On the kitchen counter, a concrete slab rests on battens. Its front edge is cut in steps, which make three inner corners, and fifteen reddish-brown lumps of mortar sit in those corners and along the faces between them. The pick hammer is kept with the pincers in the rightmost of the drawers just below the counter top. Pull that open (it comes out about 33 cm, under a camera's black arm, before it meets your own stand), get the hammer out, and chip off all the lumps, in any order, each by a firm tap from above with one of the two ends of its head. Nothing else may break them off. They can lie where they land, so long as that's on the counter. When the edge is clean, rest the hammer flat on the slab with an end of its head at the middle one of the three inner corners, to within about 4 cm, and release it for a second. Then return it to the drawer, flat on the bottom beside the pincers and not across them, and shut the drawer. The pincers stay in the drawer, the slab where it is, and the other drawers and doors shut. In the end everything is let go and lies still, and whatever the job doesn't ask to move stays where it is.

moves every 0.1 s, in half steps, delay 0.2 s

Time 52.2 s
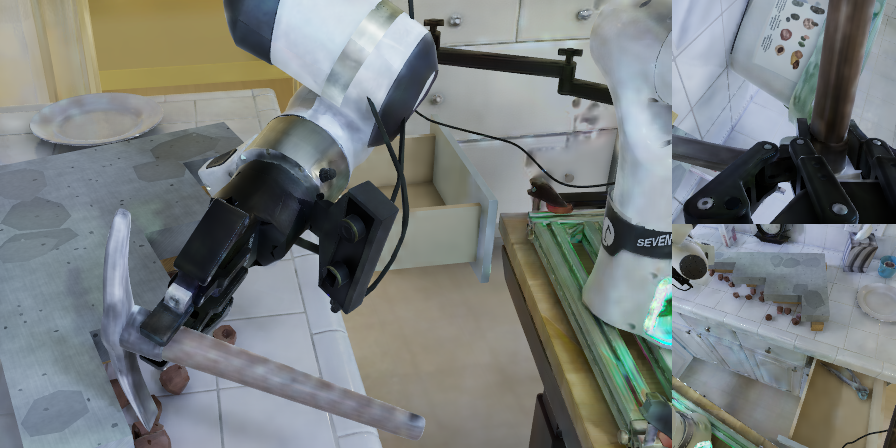C531 R465596365454524414519409464031e572503459

R513382514498500508490
R506364508500498506490
R509400507
R510444503
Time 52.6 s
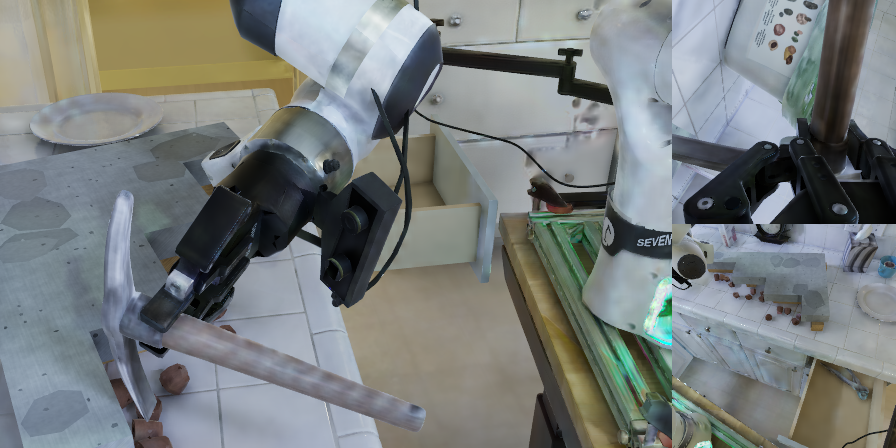C531 R465589366453522415520408465031e575502460

R510484503
R510508501
R510512501
R510512501
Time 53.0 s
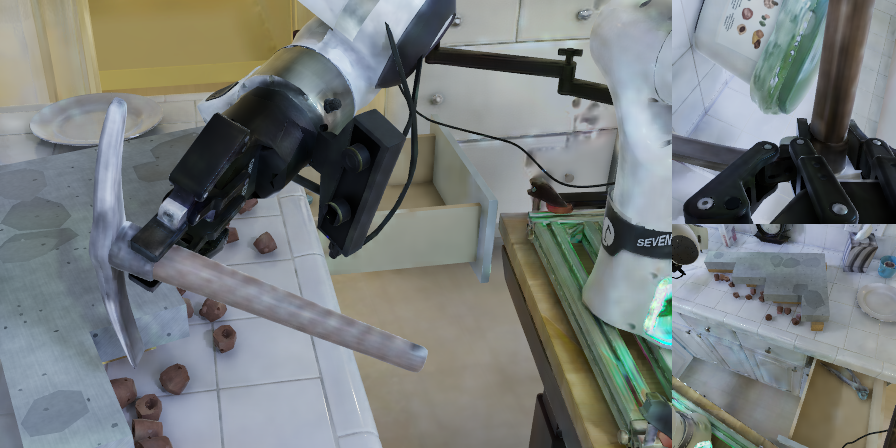C531 R465578366453520414522408466031e581500463

R508508500
R503504503
R499500504
R496498505
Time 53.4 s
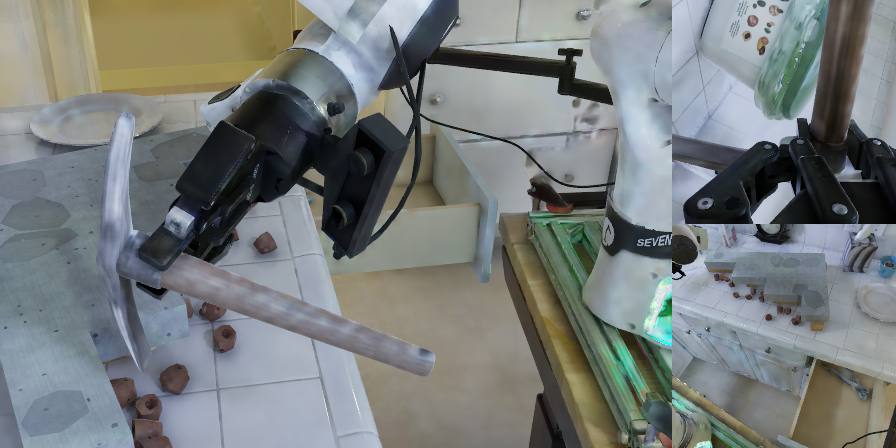C531 R466580366454523414522409464031e581500463

R497498503
hold
hold
hold
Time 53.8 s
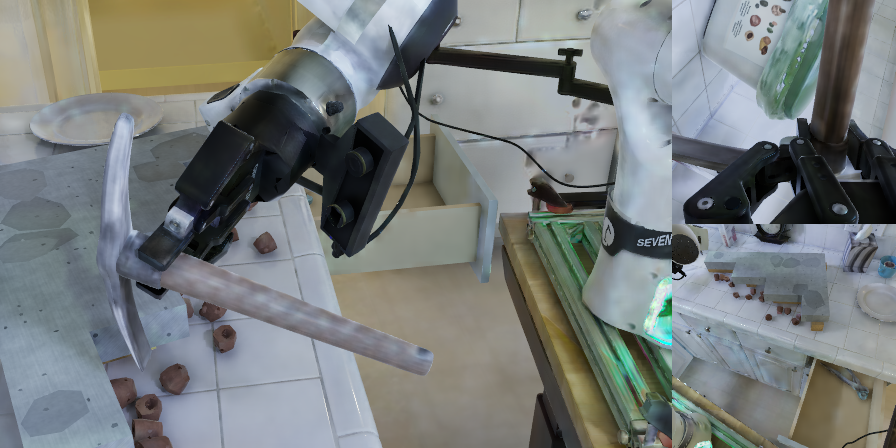C531 R466580366454523414522409464031e581500463

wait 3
R487506525507496504490
R475514553517490507490
R472514555515490506490
R463514566517488507490
R462512568518484509490
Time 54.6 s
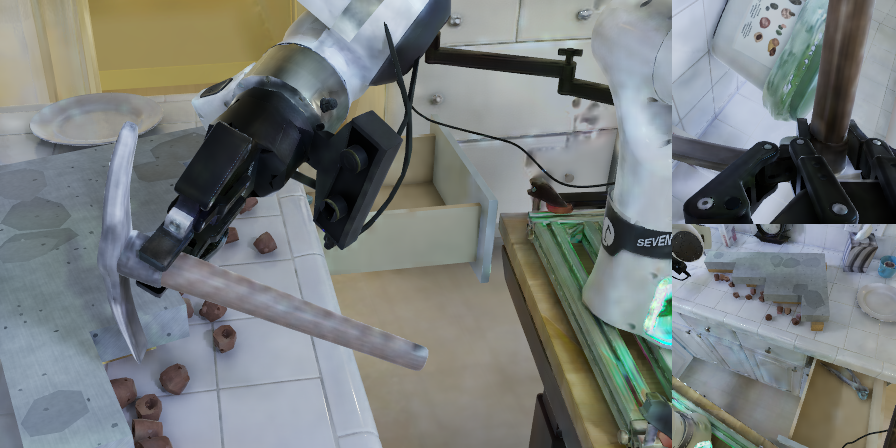C531 R465582370456527414524412460031e580500464

R460514570520482510490
R457516573522482510490
R454518574525480509490
R453520570523480508490
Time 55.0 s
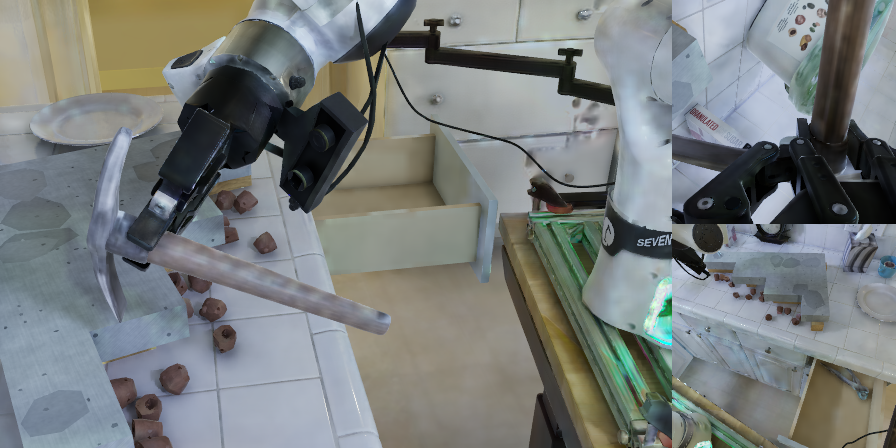C531 R460584382461536415531419451031e579500465

R451522571523480508490
R449524573525478509490
R452524570525480507490
R449524571525480507490
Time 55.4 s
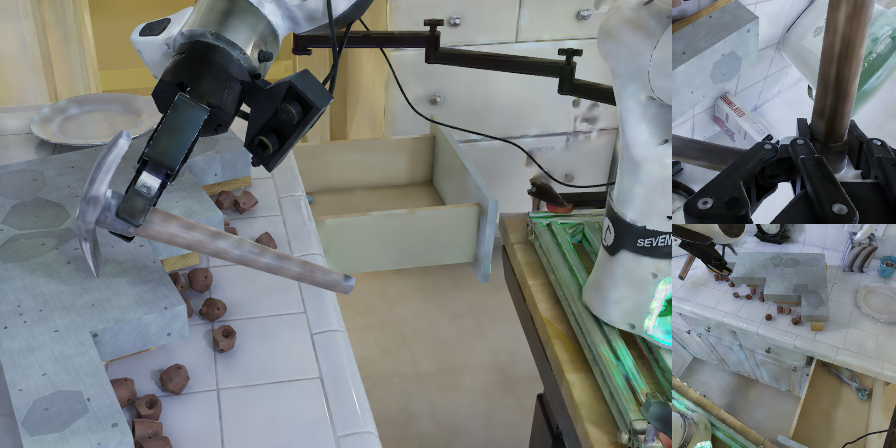C531 R455587394467546418540428443031e577500467

R449522571525478507490
R452522570523478506490
R450522573526478505490
R450522575526478505490
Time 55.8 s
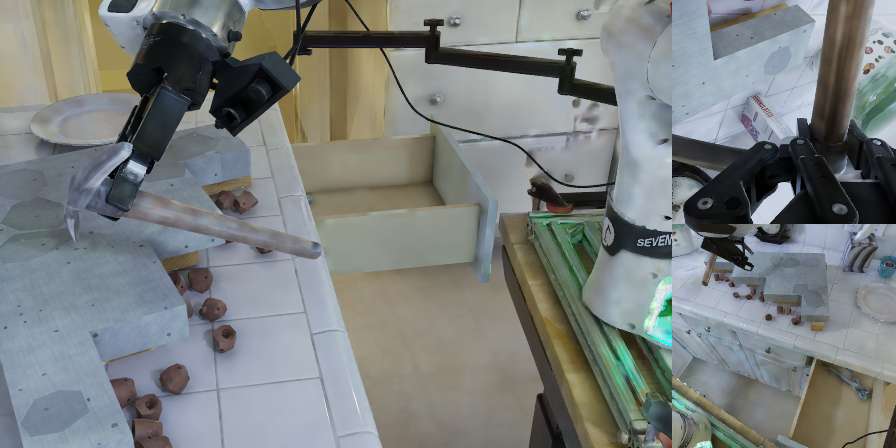C531 R449590407473557423549440437031e573502468

R451522571526480505490
R449522571526480505490
R449522573528478506490
R452522570526480505490
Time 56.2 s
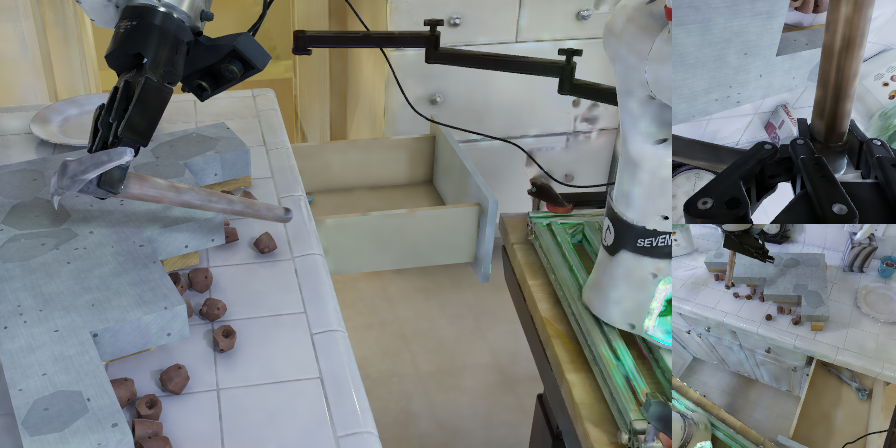C531 R444593420477568430557451434031e568503469

R450522573526478505490
R450524575528478506490
R453522572528476506490
R450524573528476506490
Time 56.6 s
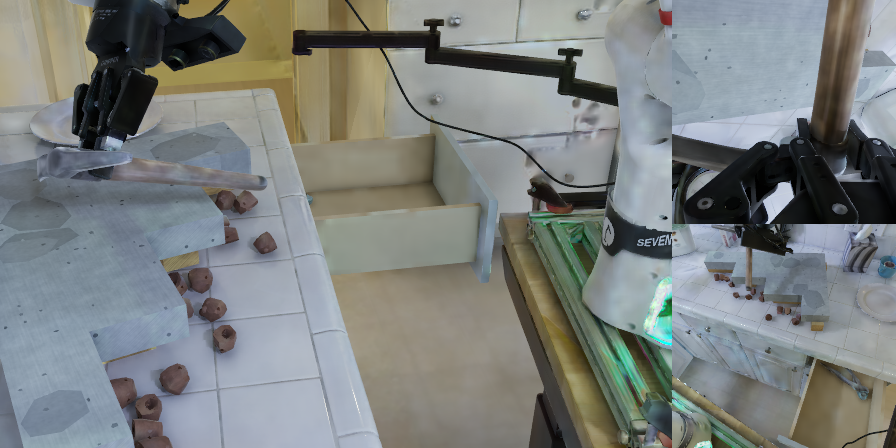C531 R438595432481577439564463433031e563505470

R450524575529474506490
R451524571528476506490
R450526575530474504490
R449530577530474504490
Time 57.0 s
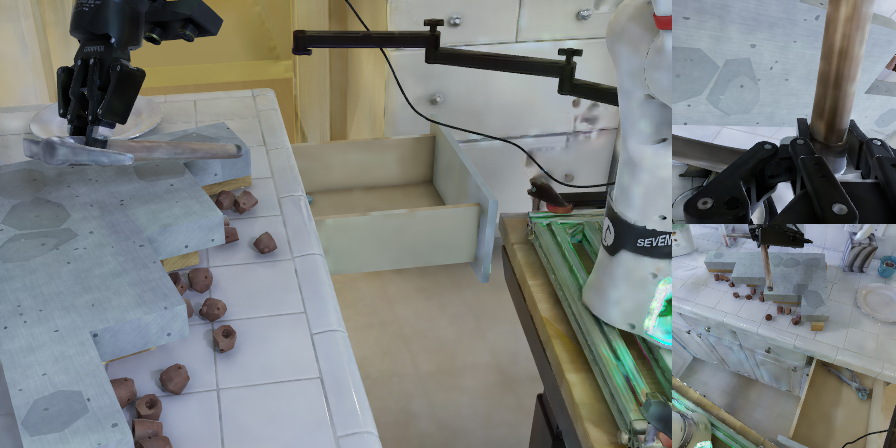C531 R433597443483584449570474434031e559507470

R451530571528474504490
R449536573528474504490
R449540573531474502490
R450542569529474502490
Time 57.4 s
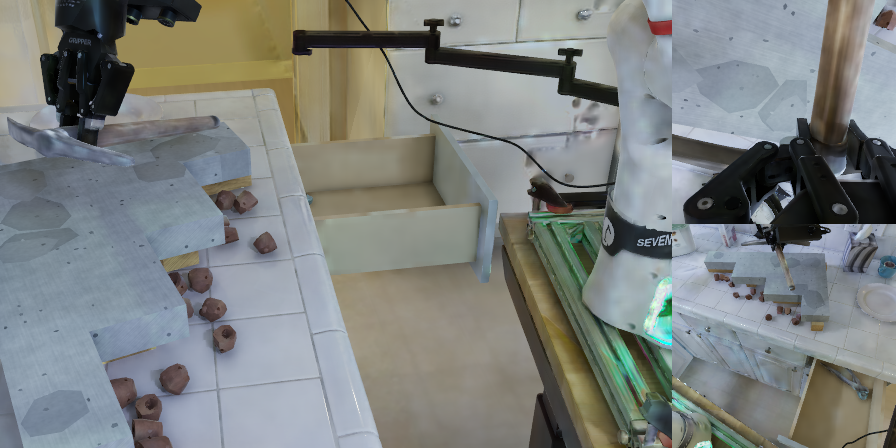C531 R427600457485592463577487438031e553511470

R451556563529474502490
R451568557527476501490
R458566546523478500490
R465572530515484500490
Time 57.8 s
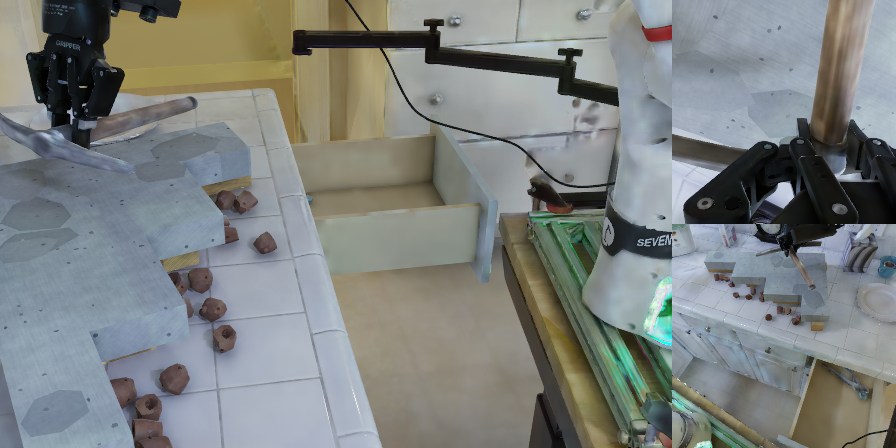C531 R422605468487596475583497444031e547515470

R469574514510488501490
R476564506506490502490
R479554500505490504490
R482538499503492503490
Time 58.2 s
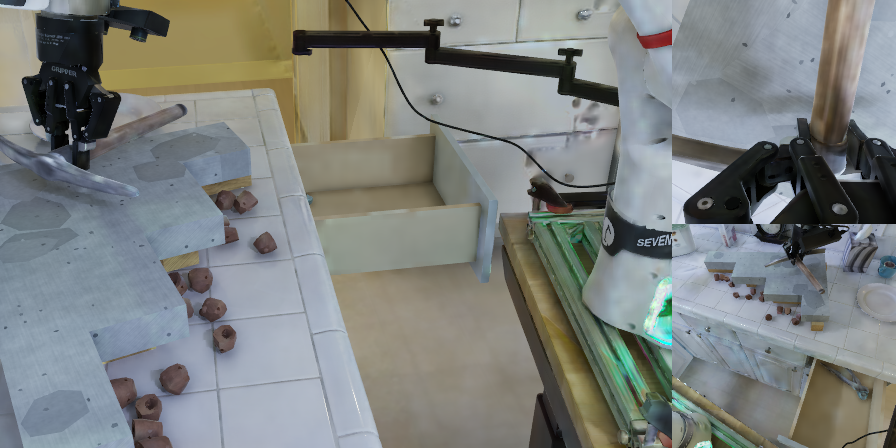C531 R419613473489598481585499447031e542519470

R482528497503492505490
R485518496501492504525
R485514494501492504525
R488512492501492504525
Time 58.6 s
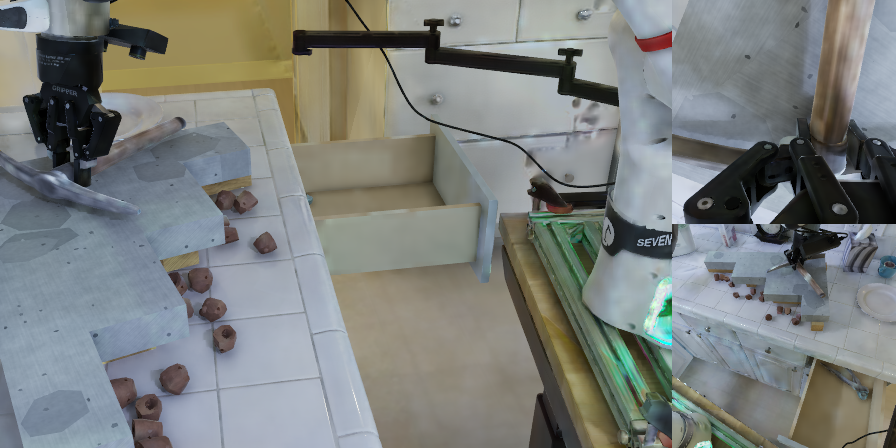C531 R419619474490598482585499448031e539522469

R490516493501492502519
R496522493499494502510
R500526494500494500500
R500528494
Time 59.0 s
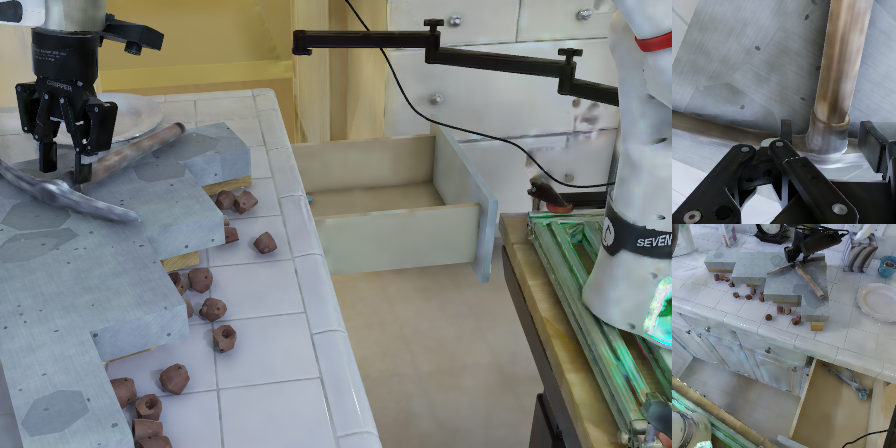C531 R417618474488598482586501449056e539522469

R500526494
R499518496
R499510498
hold
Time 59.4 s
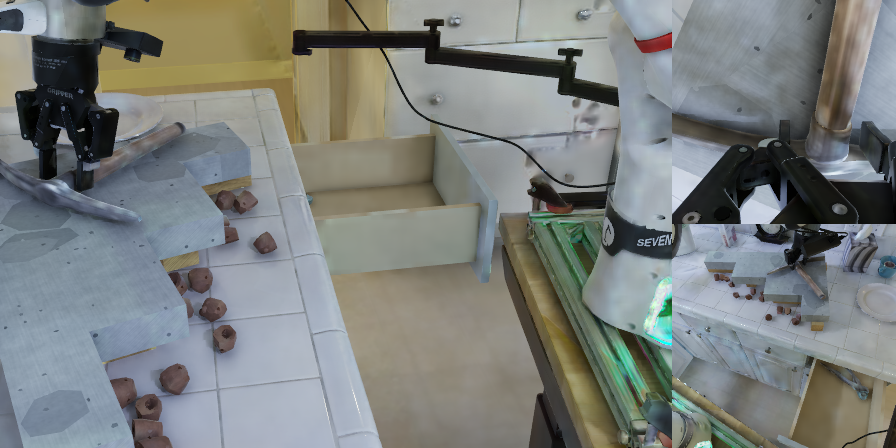C531 R417620473489598482587501451057e538523469

R499494502
R501494502
R502462501
R502430501
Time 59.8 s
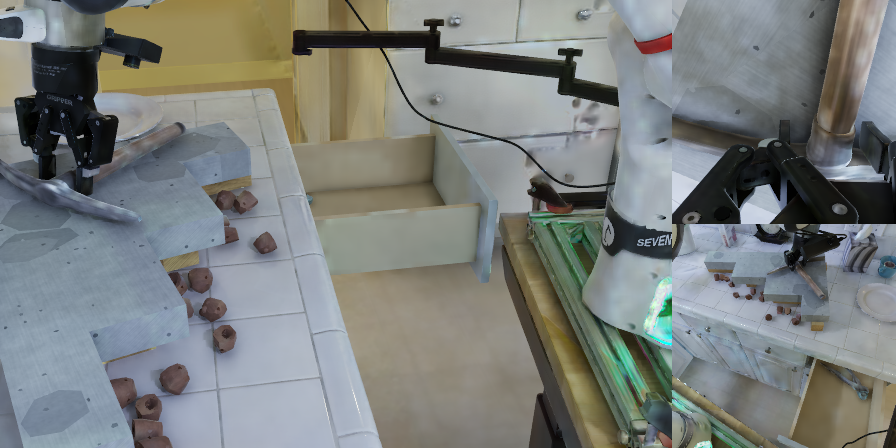C531 R417622473489598482587501451057e538523468

R502434499
R509448496
R513472497
R515488498500500494500
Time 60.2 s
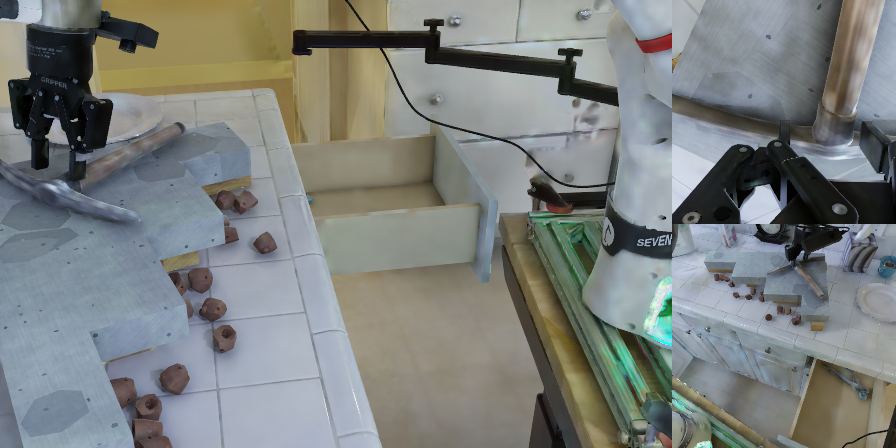C531 R415616473487598482587503451057e539522468

R515496500500500494500
R515496500502500494500
R510496501
R508494502
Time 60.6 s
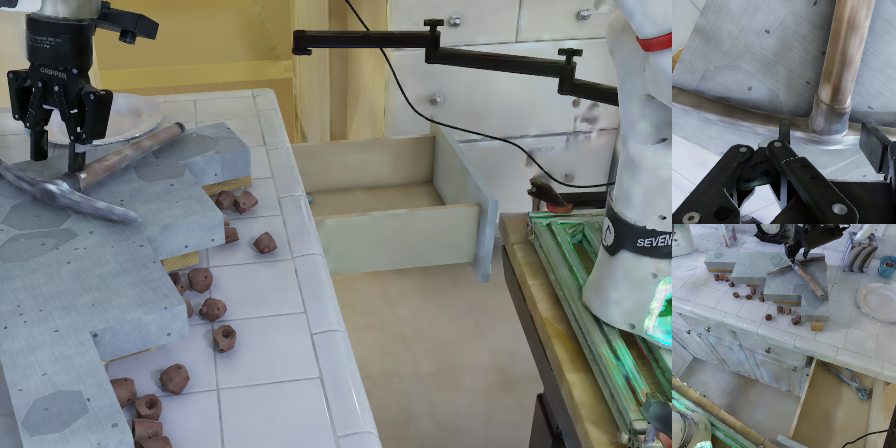C531 R416614473487597481587502451057e540521469

R504494501
R502494501
hold
hold
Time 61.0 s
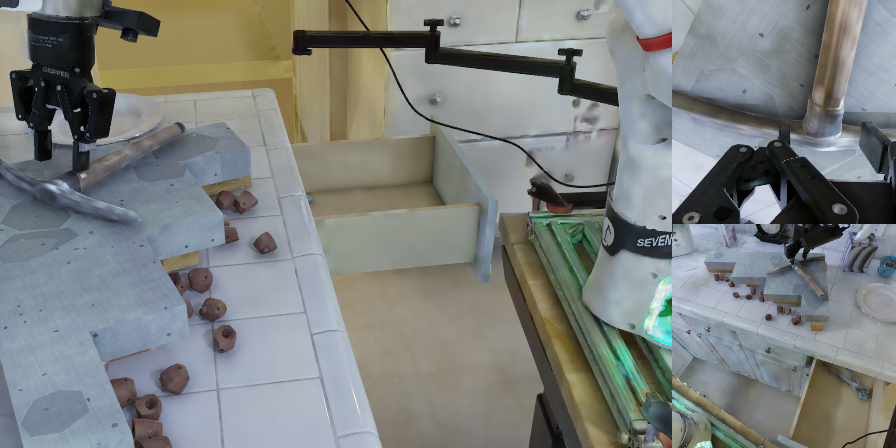C531 R417613473488598482587501451057e540521469

hold
hold
hold
R506530502501506496500
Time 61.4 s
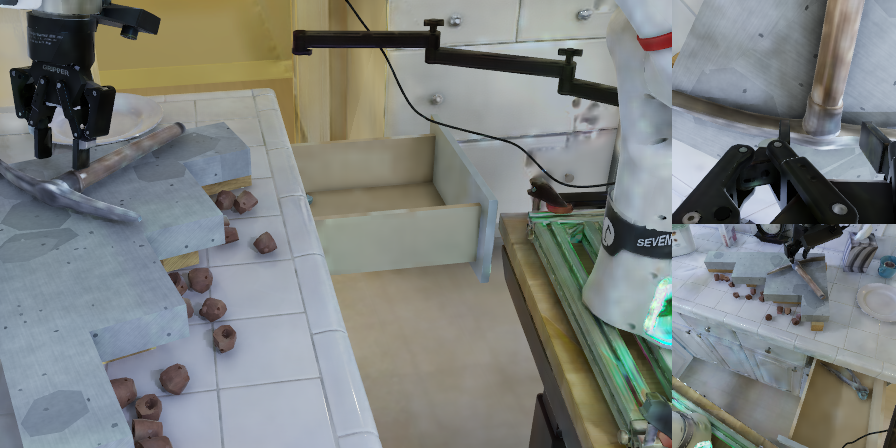C531 R417613473489598482587501451057e540521468

R513554506504512493500
R513556506506512493500
R505554504505508495494
R496546505504504501494
R490532507503502503485
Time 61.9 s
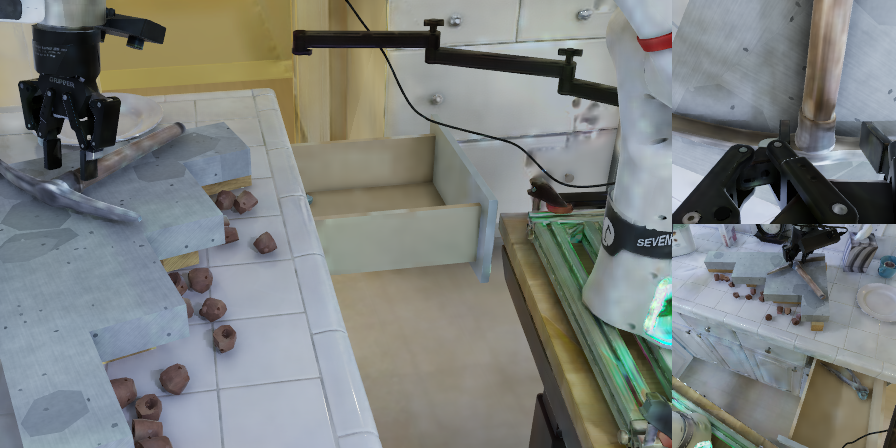C531 R419617473492598484585498447056e540521468

R489522509503502505489
R490516507503502505492
R495516505
R493516504
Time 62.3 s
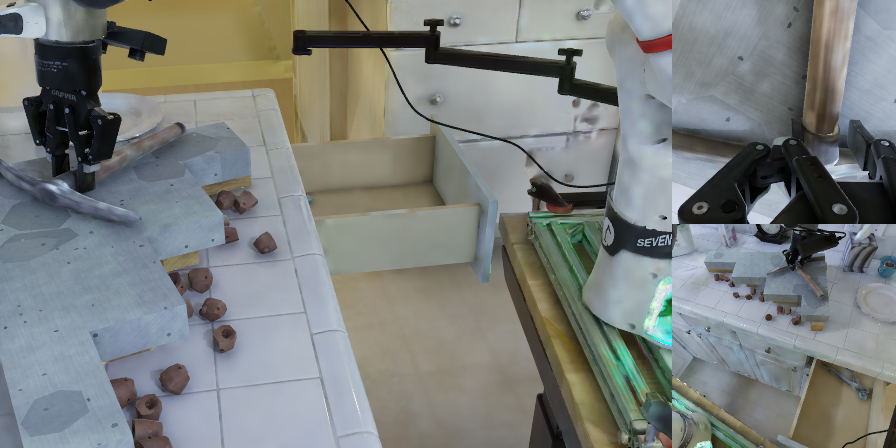C531 R419620473492599485585498447040e539522468

R493516504
R493514504
R493510502
R496504501
hold
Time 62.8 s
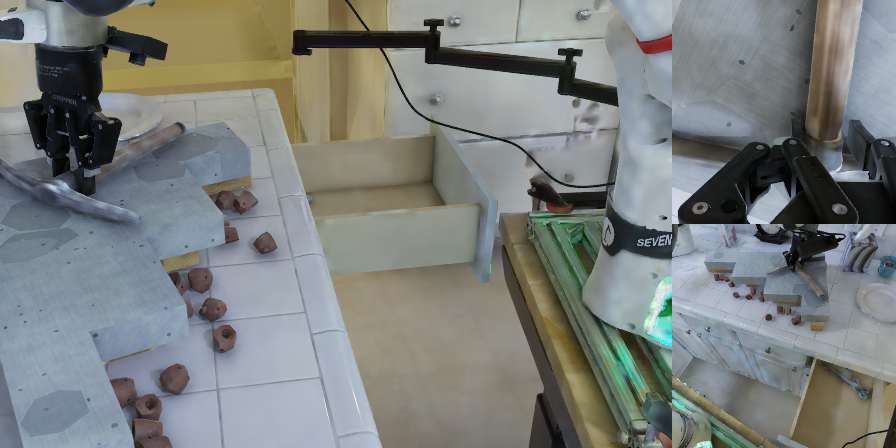C531 R419622473492599485584499446040e539523467

R498496499498500501460
R500496500498500501460
R501496498498500499462
R501496498498500499468
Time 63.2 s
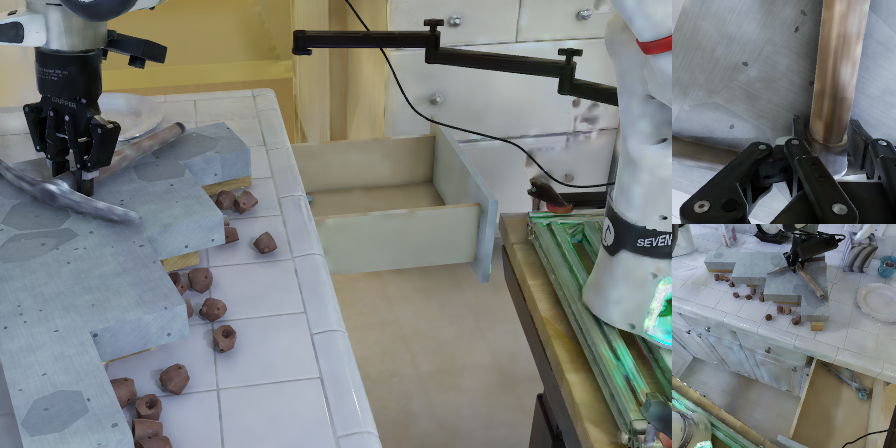C531 R419622474491599486584500446034e538523467

R501496498498500499468
R501496498498500499468
R501496498
R501496498
R501496498
R501496498
R501482502
R505466505
R507444510
R508422515
R507426512
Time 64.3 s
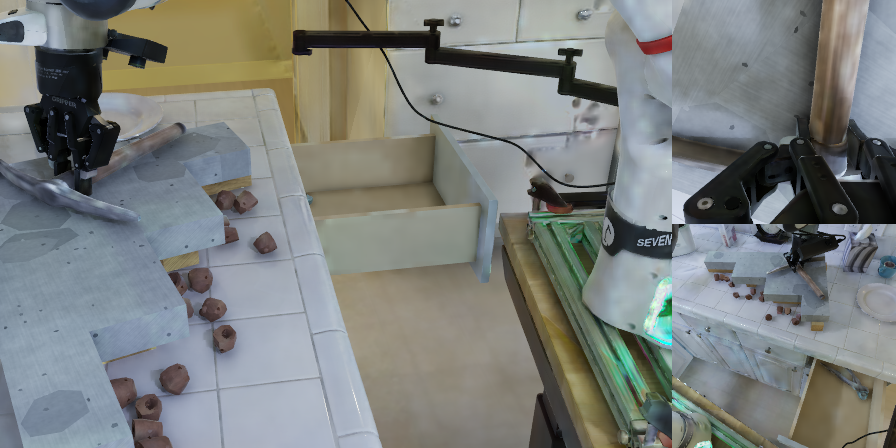C531 R419622474491599486584500446031e539523467

R506440508
R507460504
R506476502
R503484503
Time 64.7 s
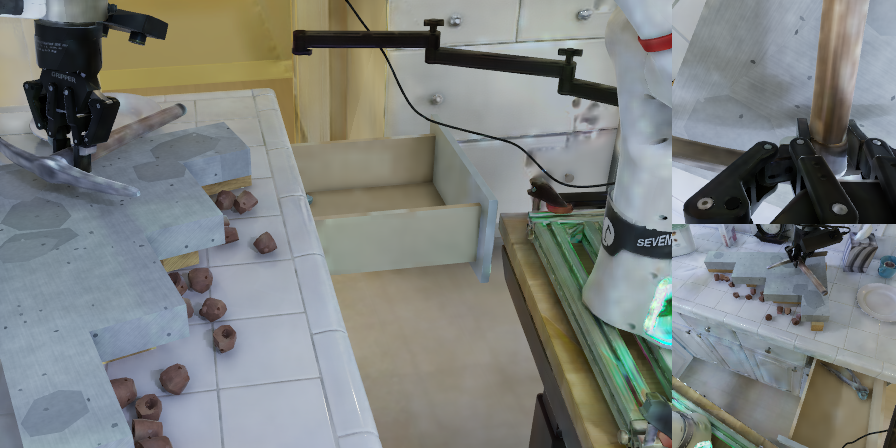C531 R419616476491598485584499445031e540521468

R501490504
R501494504
R499496502
hold
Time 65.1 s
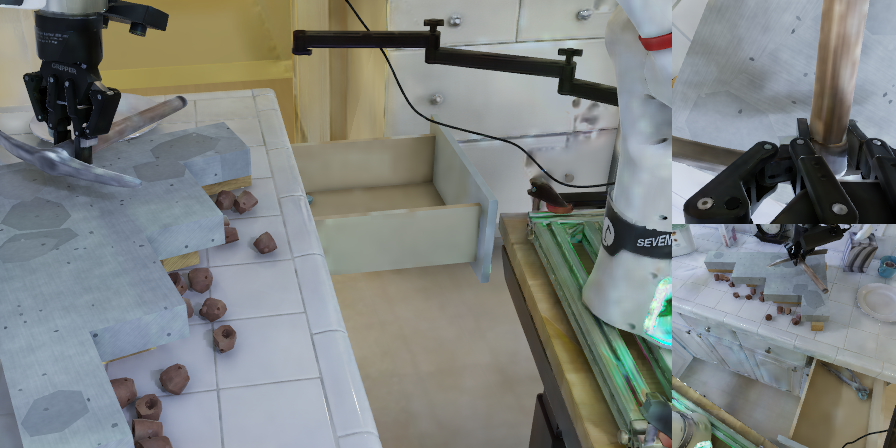C531 R420613476491598485584499446031e541520468

hold
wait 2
R524498517496508501490
R549494534494514500490
R556494538492516500490
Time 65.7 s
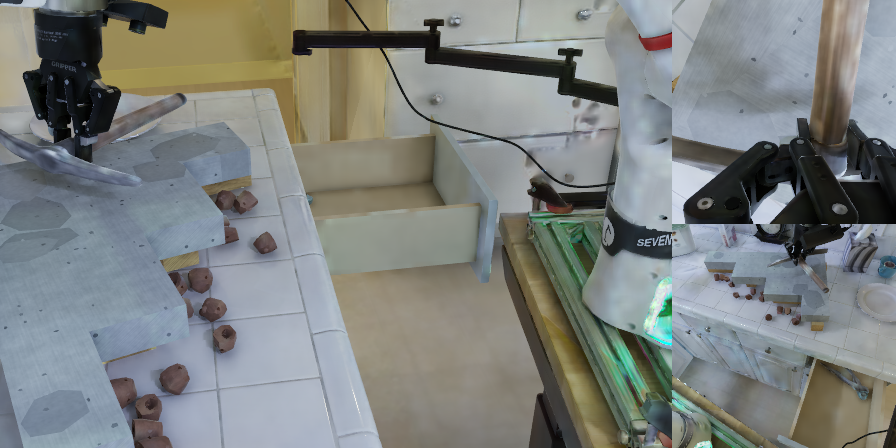C531 R420612476491599486585500447031e541520468

R571492545491518502490
R579492545491522504490
R585492545490524506490
R569496530492520506490
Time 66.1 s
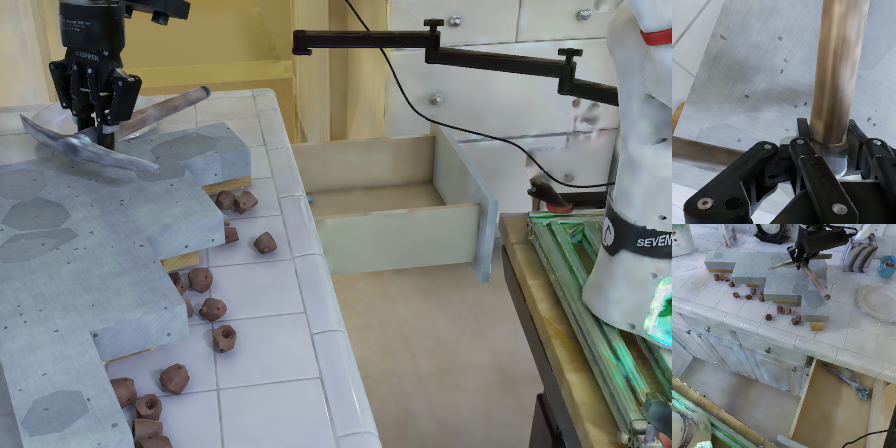C531 R427611483492598484581497441031e546516471

R571496528492522506490
R573498529493524509490
R582498535493526509490
R567498527496522507490
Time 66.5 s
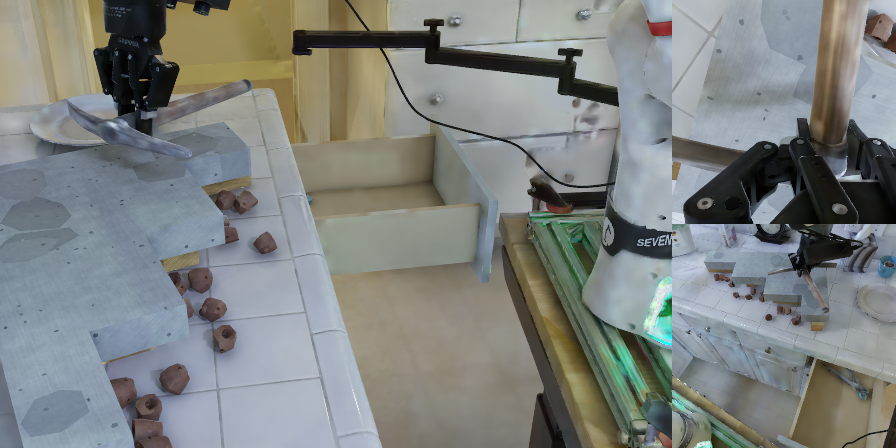C531 R437610490491598482575495434031e554510473

R572498531498522508490
R576498534500526508490
R582500540502528509490
R568500531502522509490
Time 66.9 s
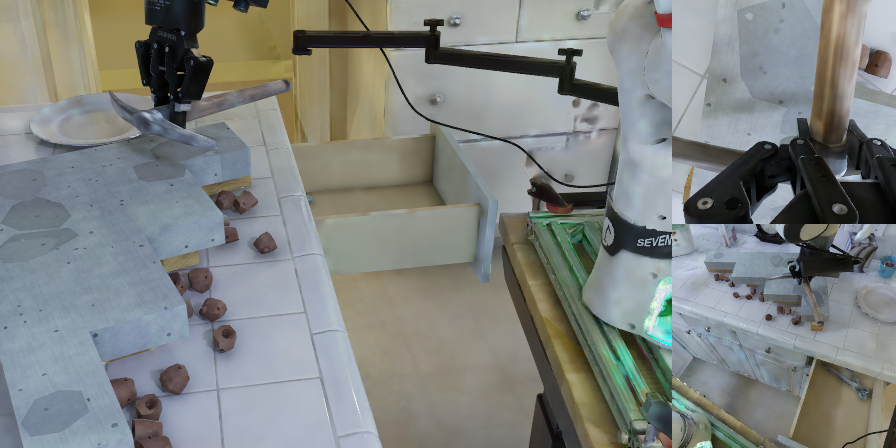C531 R447610495488598482567494426031e563505476

R572502533502524509490
R573502535502526509490
R581504543504530507490
R565502535504524507490
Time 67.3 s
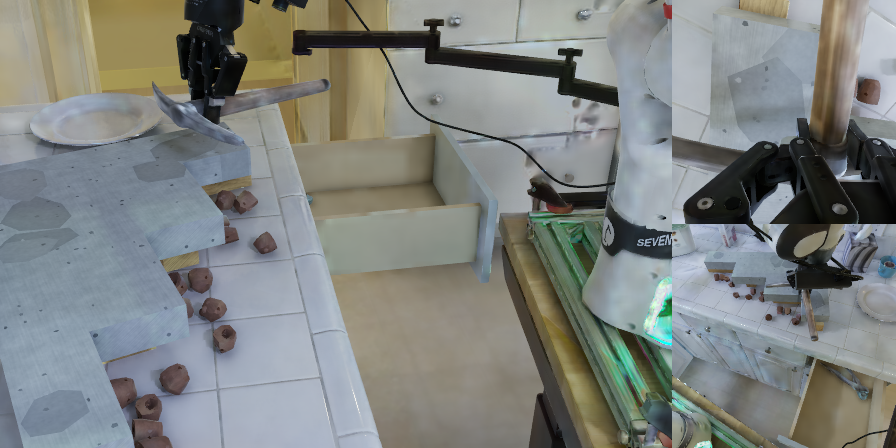C531 R456610500486598484560495420031e571502478

R566504537504526507490
R565508541504528509490
R573512550506532508490
R558510539506526508490
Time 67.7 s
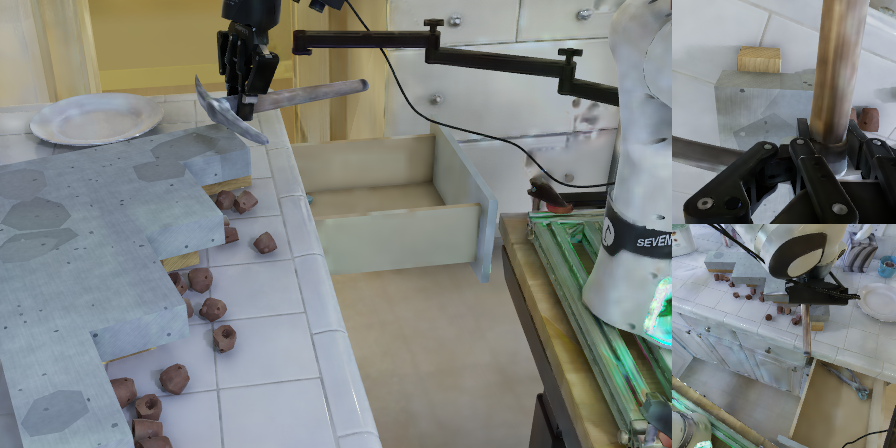C531 R467612507484598488548497412031e582500480

R559512541506526508490
R556516545506528510490
R562520555506532508490
R548516543504524507490
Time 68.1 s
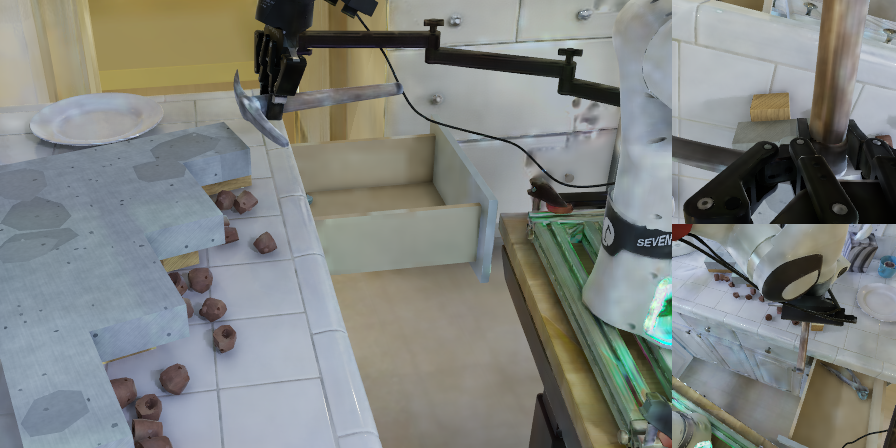C531 R477614514483598494536500407031e589499482

R547520546504524507490
R544524552504526507490
R547530563504530507490
R535524551504524507490
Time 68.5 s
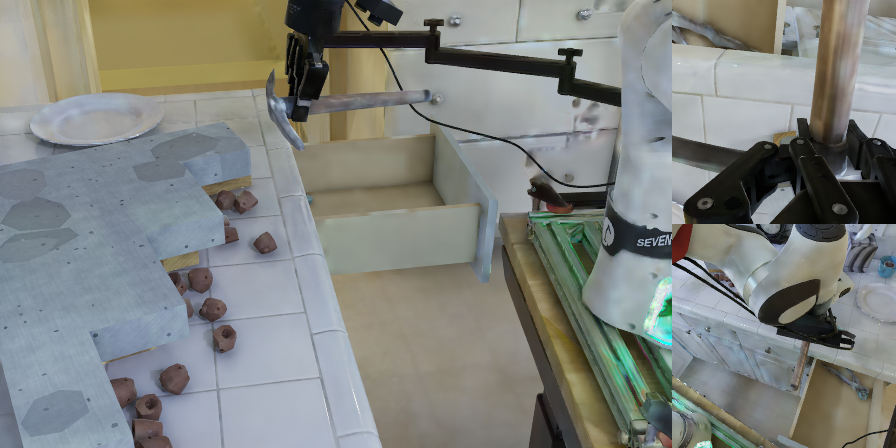C531 R485617520482598497525502403031e593499482

R534528557504522507490
R531532561504524507490
R532540571502526507490
R525536561503520505490
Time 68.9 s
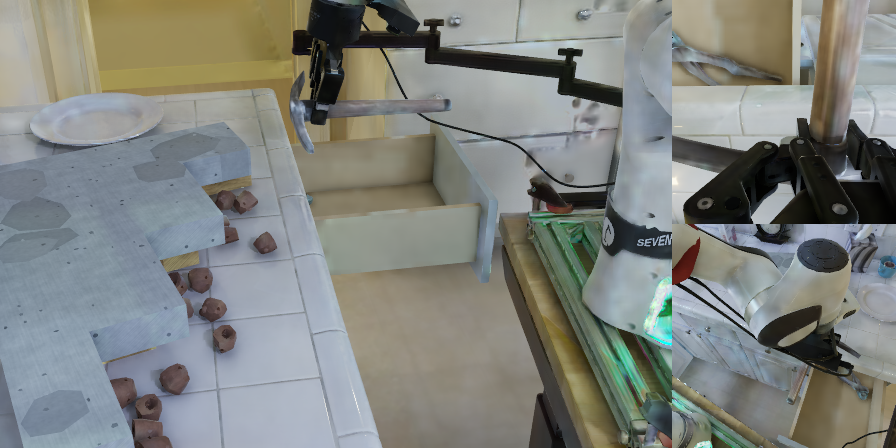C531 R492622529482598501511503401031e594499483

R521542566503520505490
R516548569502522507490
R518556578502524507490
R514548568502518507490
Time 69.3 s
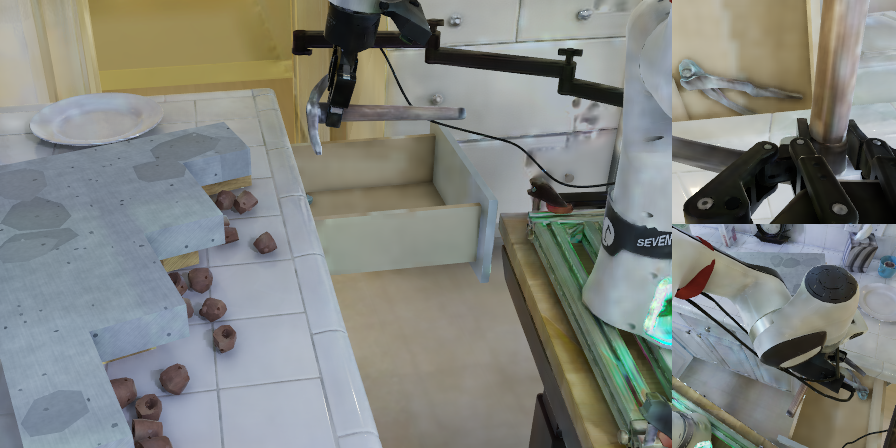C531 R498627536482598503502503400031e593499484

R515552573503516505490
R513552578505516505490
R514558591505518505490
R508546581507514504490
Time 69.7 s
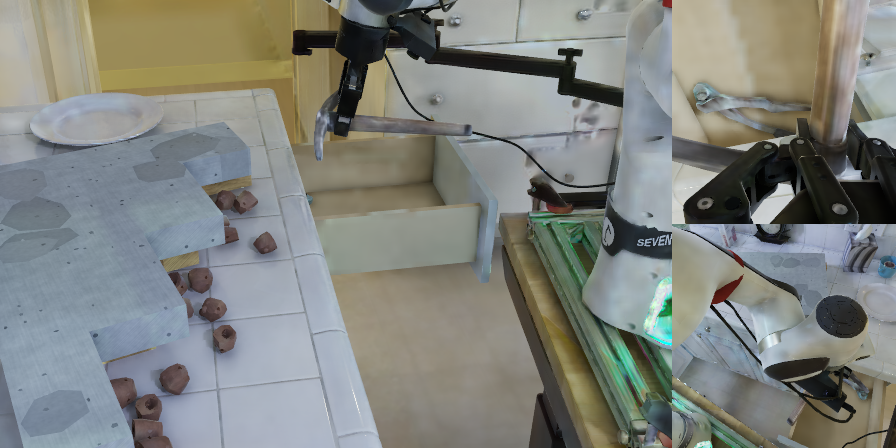C531 R501634544481598503492501400031e587500485

R507554585508514500490
R505556585510516501490
R504558582510516501490
R504554576511512499490
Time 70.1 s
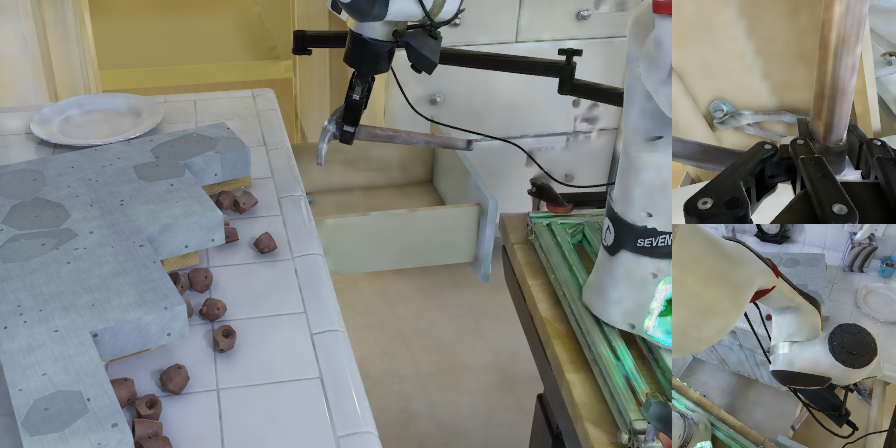C531 R504642552479598503482499402031e576502487

R502550567511510499490
R498544558511508499490
R496536551510508501490
R497530547510506501490
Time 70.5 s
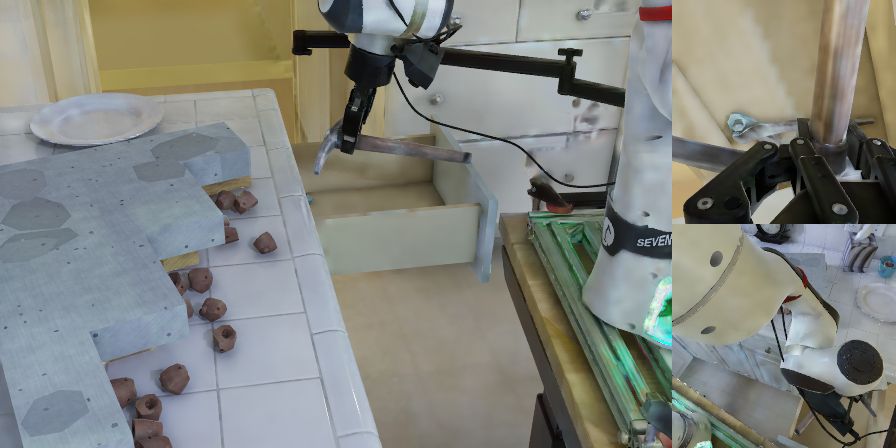C531 R504649559479598504476499403031e566506489

R500526544510504501490
R503522542510504501490
R503522540511504499490
R504520538511504499490
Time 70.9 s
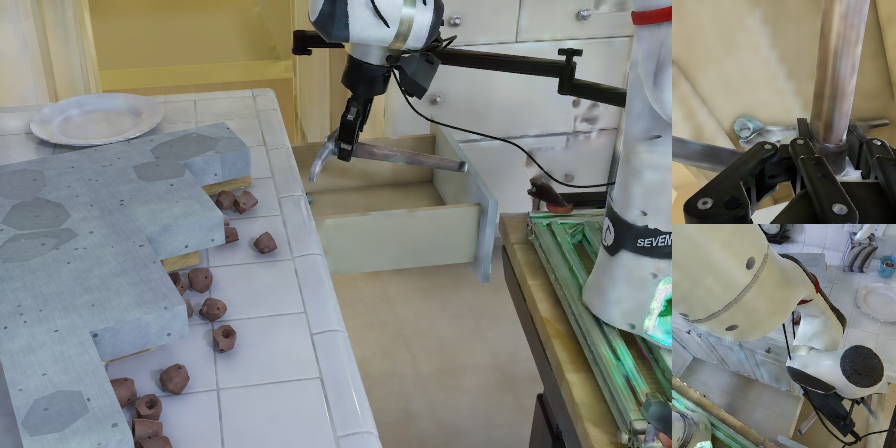C531 R503653561480598505474500404031e560509491

R504520537510504501490
R505514535508504500490
R507510533508504500490
R508506531508502500490
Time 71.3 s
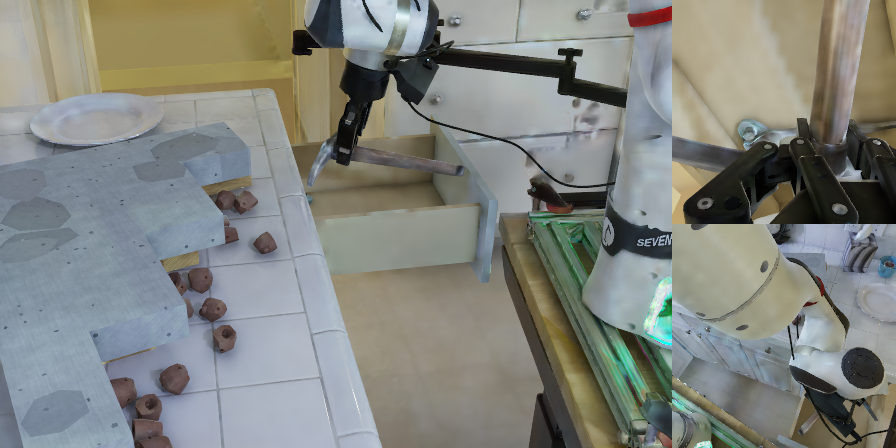C531 R503656563480598506472500404031e558510492

R507502527508502500490
R506502524508502500490
R506502524508502500490
R506504522508502500490
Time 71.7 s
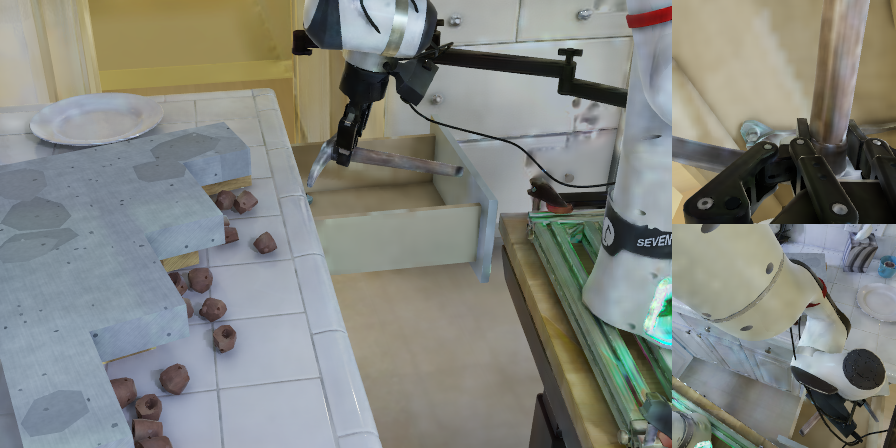C531 R503656564480598506472501404031e557511492

R506504516
R504502509
hold
hold
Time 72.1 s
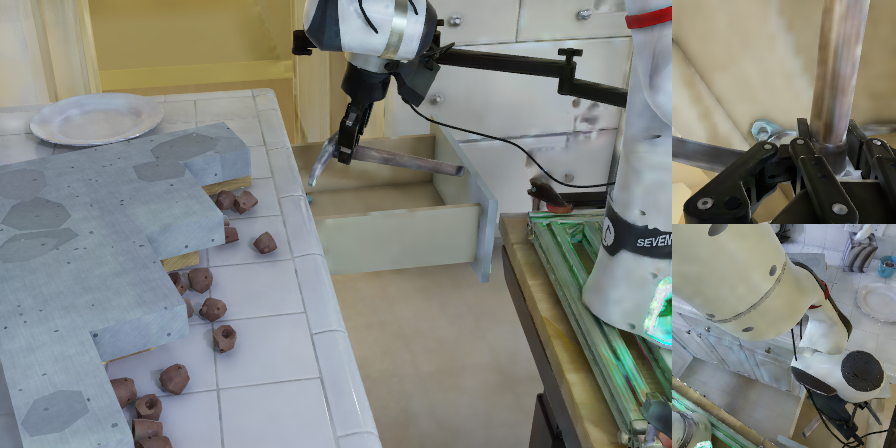C531 R504656566480598509471503404031e556512492

hold
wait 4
R491526502498504501490
R482554505498508501490
R483582508498510499490
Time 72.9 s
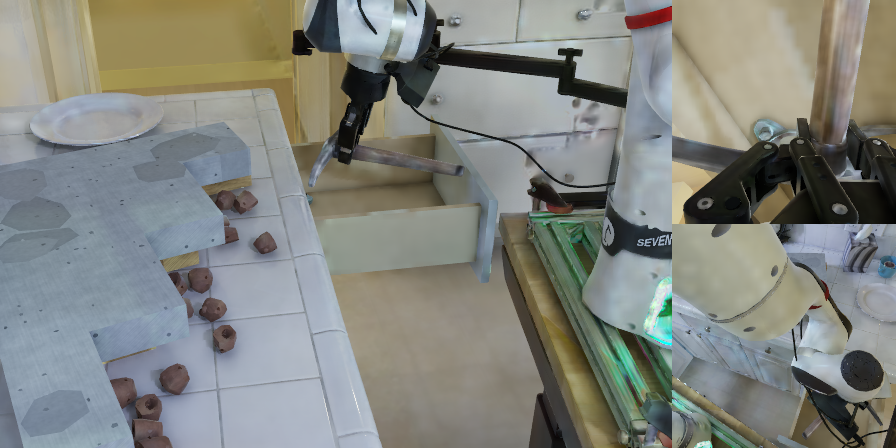C531 R504657567481598510471504404031e556512493

R489604511499510498490
R494596513499508496490
R494598515499506496490
R491596516
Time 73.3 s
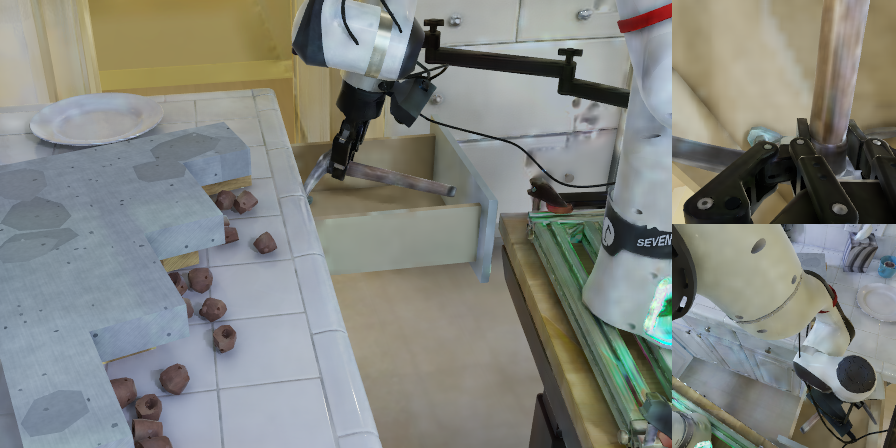C531 R501664566479597510466502406031e551516495

R491572516
R499570512
R508570508
R507560506
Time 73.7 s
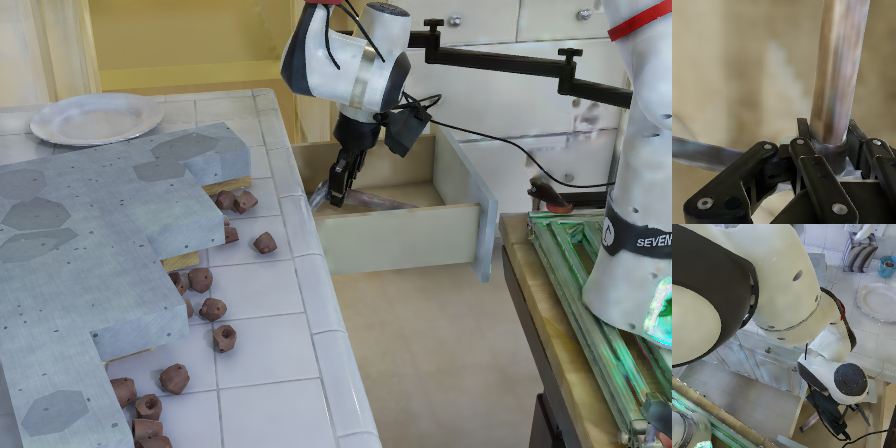C531 R501678567481598510464502407031e543526502

R507552506
R502538507e495528532
R498528506e497522524
R499518504500498500525
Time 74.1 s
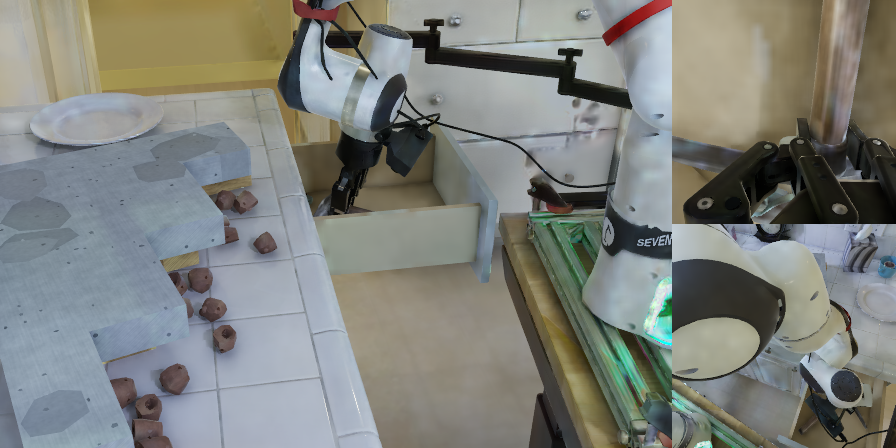C531 R502686567481598510464502407031e540531506

R501510502500498500525
R501506502500500500525
R503508497498500499519
R508512492498500499510
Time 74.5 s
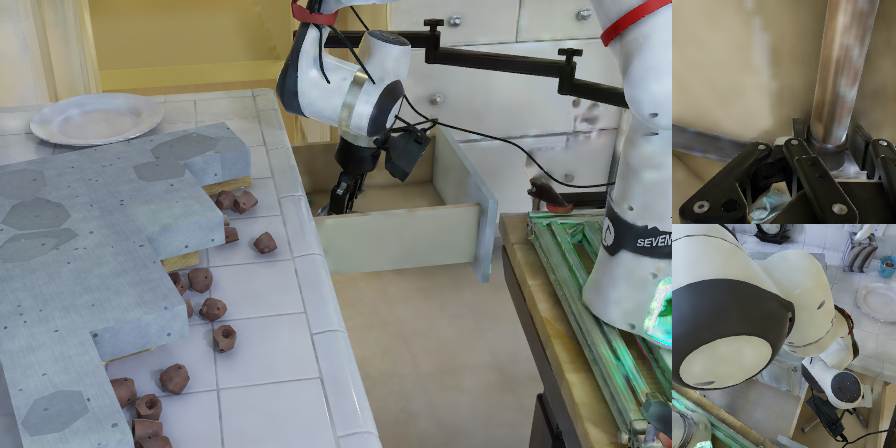C531 R501688568480597511464503407042e540533509

R511514489
R511512489
R513512491
R510510493
